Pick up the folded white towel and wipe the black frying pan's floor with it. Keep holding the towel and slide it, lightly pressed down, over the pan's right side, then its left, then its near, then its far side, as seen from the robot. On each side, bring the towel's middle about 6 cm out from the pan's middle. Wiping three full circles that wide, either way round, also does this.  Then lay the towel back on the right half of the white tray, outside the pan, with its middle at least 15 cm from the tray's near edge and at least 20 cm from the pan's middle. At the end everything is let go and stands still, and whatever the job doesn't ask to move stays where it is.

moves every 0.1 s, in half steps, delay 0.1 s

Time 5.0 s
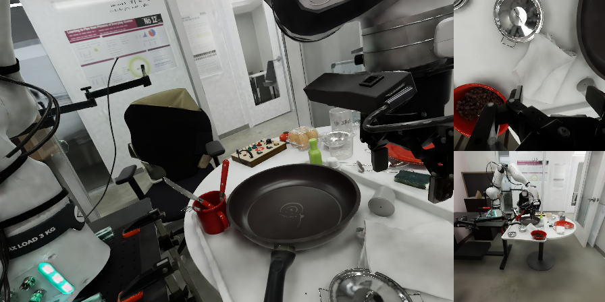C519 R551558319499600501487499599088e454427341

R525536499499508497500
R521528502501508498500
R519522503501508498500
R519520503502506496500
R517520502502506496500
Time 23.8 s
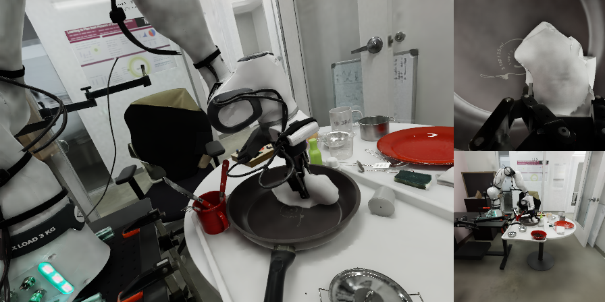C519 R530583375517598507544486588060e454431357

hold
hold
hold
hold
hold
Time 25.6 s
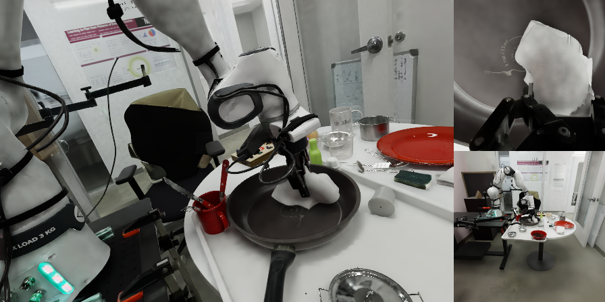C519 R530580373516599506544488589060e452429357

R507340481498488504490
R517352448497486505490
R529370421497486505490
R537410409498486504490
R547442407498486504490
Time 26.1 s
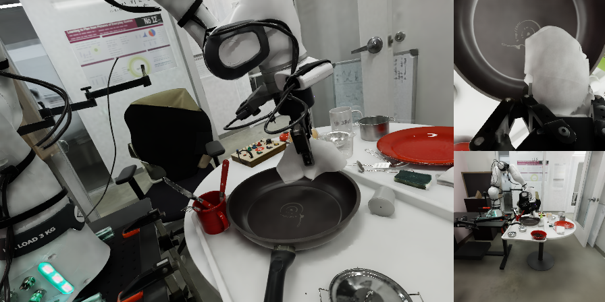C519 R534556365510599505537491592060e440418351

R552466412496486503490
R555480414495484502490
R561486416495484502490
R563492415495484502490
R567494413494484504490
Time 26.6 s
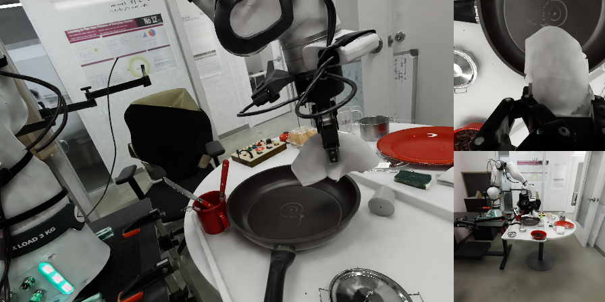C519 R540552348507600505531493595060e441418345

R569496412494484504490
R569496412494486504490
R569506412495486502490
R569514412495486502490
R569520414495486502490
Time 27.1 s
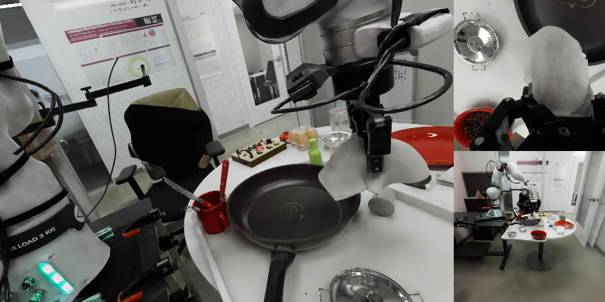C519 R548552334504600503525496597060e448422343

R563540424496486503490
R560556434496486503490
R555566445496486503490
R549580462498486504490
R543588477499488502490
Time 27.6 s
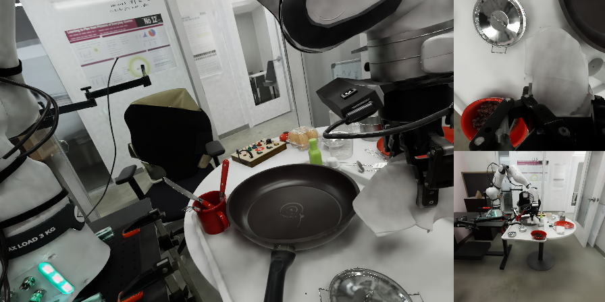C519 R554562319500600499518501598060e458431341

R539588489500490500490
R537562494501494498490
R538552497501496494490
R538542497502496492490
R535538498503496490490
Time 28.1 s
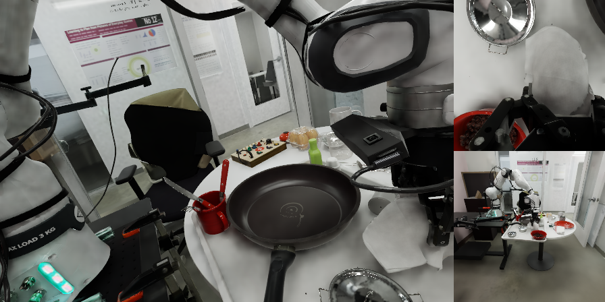C519 R555576318495600498514502599060e465440341

R533536497503498490490
R531528496503498490490
R531524496503498490490
R531520496503498490490
R530518498503498490490
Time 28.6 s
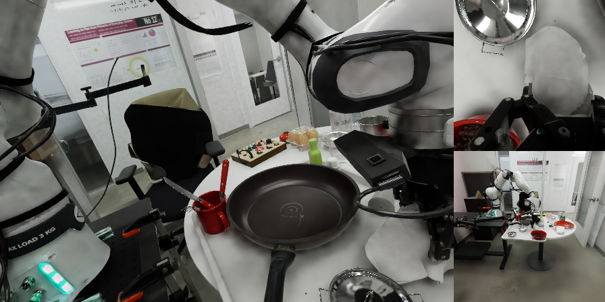C519 R555581318496600498514502599060e468443341

R530520498503498490490
R530520499502498492490
R528522498504498493490
R525520499504498493490
R523518498504498493490
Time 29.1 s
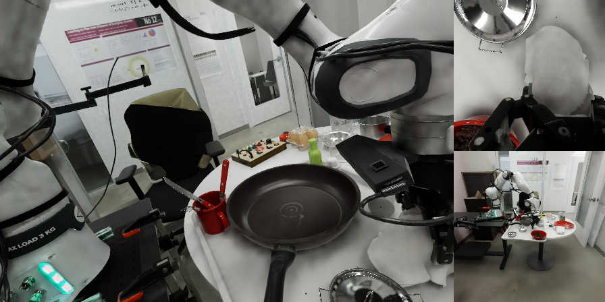C519 R556583318496600499514502599060e469445340

R523516498504500493490
R521514499504500493490
R521514499502498492490
R517512497501498494490
R513512497
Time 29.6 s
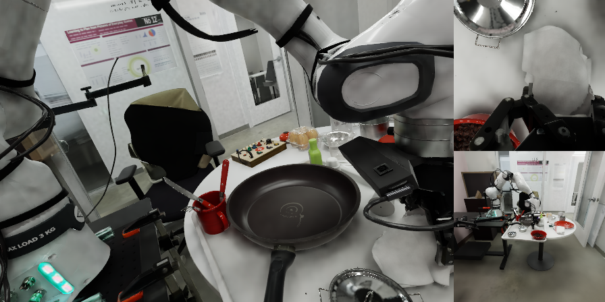C519 R558584318498600500514501599060e469445339

R507510499
R506510501
R506510501
R504510500
R504510500
R504510500
R504510500
R504508500
R504508500500500500528
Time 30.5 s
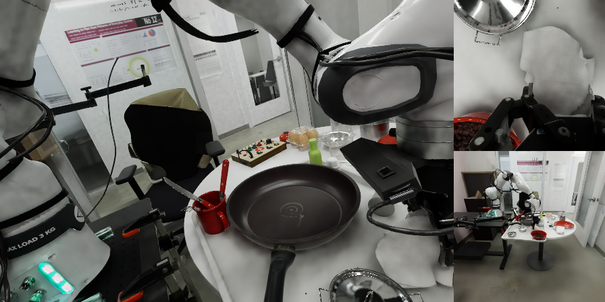C519 R558584317499600500514500599060e470446339

R504508500500500500528
R504508500500500500528
R504506500500500500521
R506496501499500497512
R506490501
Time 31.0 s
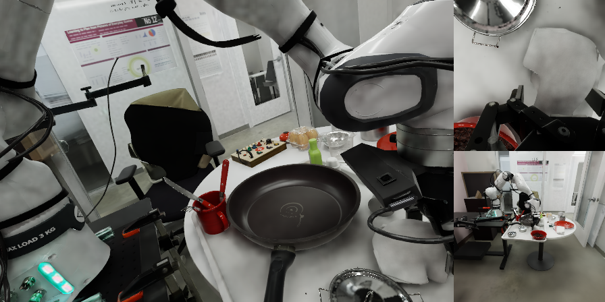C519 R558587317499600500513501599088e470447338

R504488502
R501488503
R497490501
R496492503
R495492502
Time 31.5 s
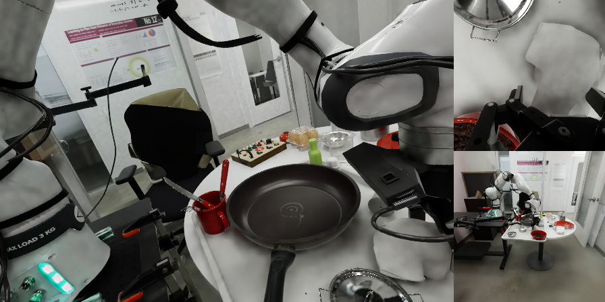C519 R560586317500600499513501599088e470447338

R495494502
R493496501
R492466503
R490436502
R490394502
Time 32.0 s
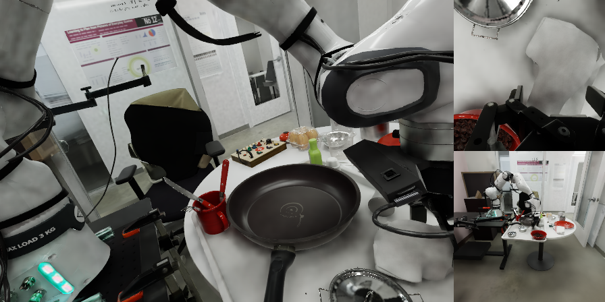C519 R561583318502600500513500599088e469444338

R484364501
R479344498499500506500
R474336498498500508500
R471386496496500507500
R471438496496502507500
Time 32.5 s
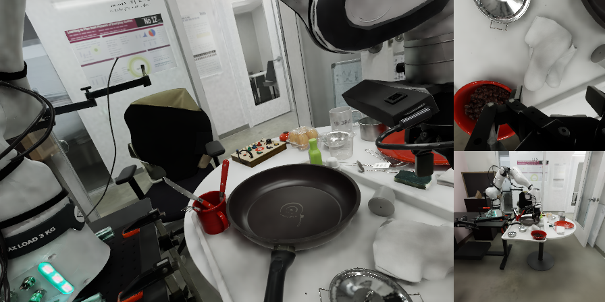C519 R563556318503600502513497599088e461434338

R471484494494502508500
R474510494494502508500
R479514492492502507500
R485510490492500507500
R493504492493500505500
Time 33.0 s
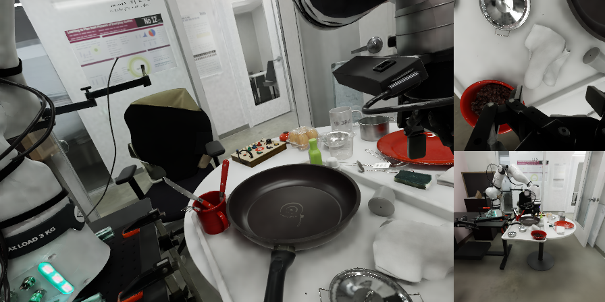C519 R559554318501600501513499599088e457430338

R498500495
hold
R504500497
R505502498
R505502498
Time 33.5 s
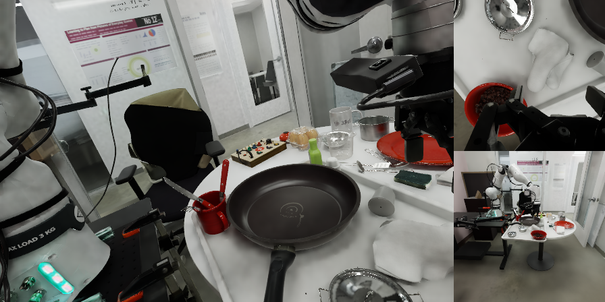C519 R558554318499600499513501599088e457430339

R507502499
R506500501
R506500501
R504500500
hold
hold
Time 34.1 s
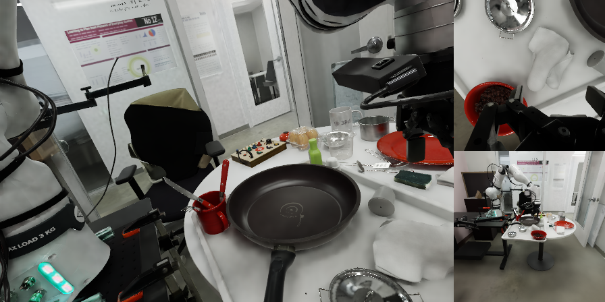C519 R559554318499600499513501599088e458430339

hold
hold
hold
hold
hold
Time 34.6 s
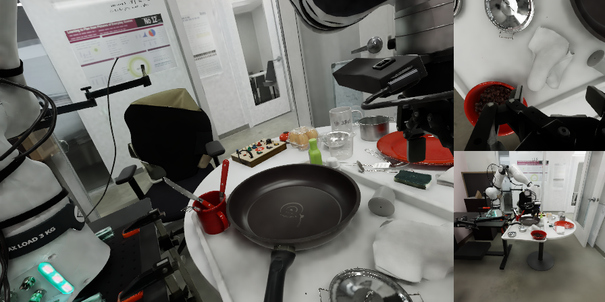C519 R559554318499600499513501599088e458430339

hold
hold
hold
hold
hold
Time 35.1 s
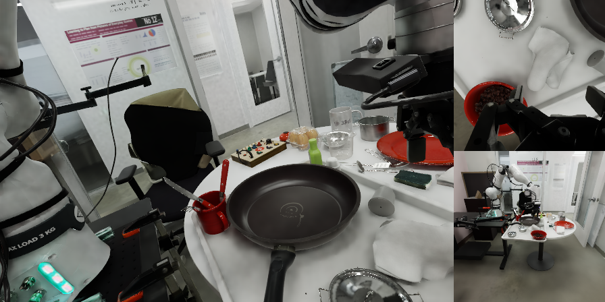C519 R559554318499600499513501599088e458430339

hold
hold
hold
hold
hold
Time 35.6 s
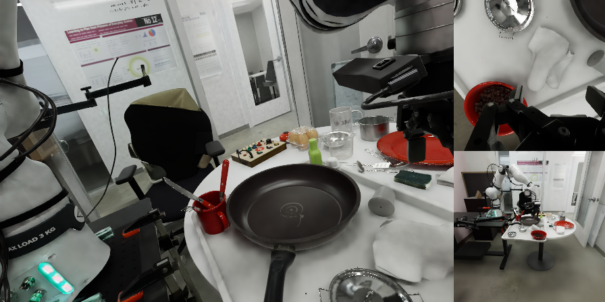C519 R559554318499600499513501599088e458430339

done
